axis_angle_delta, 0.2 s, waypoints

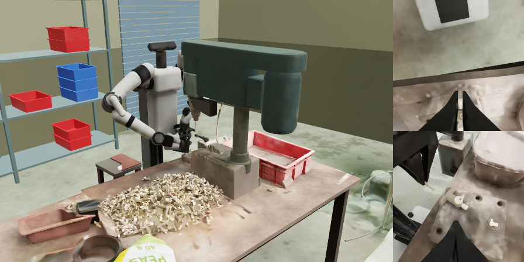R 236 -29 85, -33 80 -50, 93 38 0, 0. L 147 37 61, 6 -1 -100, 21 98 0, 5. Camera 1577 -1185 832, -69 63 -34, 67 74 0

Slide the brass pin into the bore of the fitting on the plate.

right position: -0.5 1.0 -0.3; rotation: 0.63 0.61 -0.48 0.3
left position: 0.1 -0.2 0.1; rotation: -0.41 -0.59 -0.69 0.4; gripper: 0.0
